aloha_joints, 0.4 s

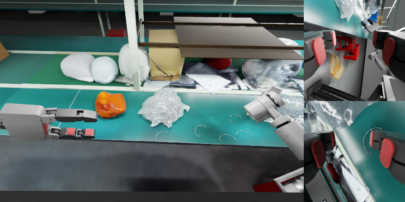R joints 135 -76 57 67 -9 -80 -21, 755 -658 57, 55 -47 -69, -46 52 -72, 105. L joints -94 -48 82 -96 -111 86 -16, 494 261 208, 19 -93 -33, 1 -33 94, 106. Torso joints 541. Base. Head 0 46. Camera 137 1 741, 69 0 -72, 1 -100 0
[-1.646, -0.840, 1.430, -1.671, -1.934, 1.500, -0.276, 1.00, 2.351, -1.330, 1.003, 1.169, -0.164, -1.390, -0.375, 0.99, 0.541, 0.000, 0.000, 0.000, 0.000, 0.799]

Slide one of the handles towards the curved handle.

[-1.646, -0.840, 1.430, -1.671, -1.934, 1.500, -0.276, 1.00, 2.340, -1.358, 0.994, 1.185, -0.214, -1.463, -0.308, 1.00, 0.541, 0.000, 0.000, -0.001, 0.000, 0.799]
